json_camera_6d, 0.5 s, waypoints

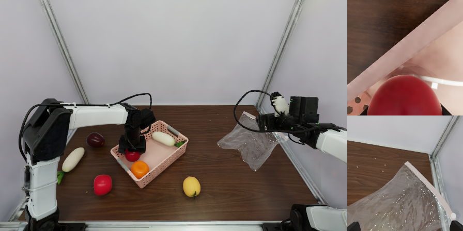R 402 10 694, 2 -16 99, 99 -16 -5, 95. L -185 169 749, -16 70 69, 98 5 18, 64. Camera 651, 0 -78 -63
{"right": {"position": [0.402, 0.010, 0.694], "rotation": [-0.163, -0.974, -0.156, 0.986, -0.157, -0.049], "gripper": 0.095}, "left": {"position": [-0.185, 0.169, 0.749], "rotation": [-0.089, -0.710, 0.698, 0.983, 0.049, 0.175], "gripper": 0.064}}

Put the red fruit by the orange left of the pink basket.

{"right": {"position": [0.402, 0.010, 0.694], "rotation": [-0.162, -0.974, -0.157, 0.986, -0.156, -0.049], "gripper": 0.095}, "left": {"position": [-0.202, 0.077, 0.699], "rotation": [-0.160, -0.706, 0.690, 0.974, 0.002, 0.228], "gripper": 0.060}}
